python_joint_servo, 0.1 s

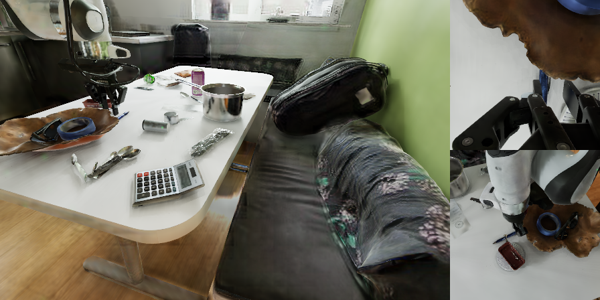R joints 0 39 24 -111 -25 145 7, 562 251 42, -1 0 -100, -54 84 1, 31. Camera 266 -499 319, 67 54 -50, 65 -76 4
arm.servo_j([-0.001, 0.672, 0.424, -1.930, -0.436, 2.533, 0.123])
arm.gripper.move(0.031)

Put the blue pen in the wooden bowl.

arm.servo_j([0.022, 0.720, 0.398, -1.895, -0.464, 2.550, 0.142])
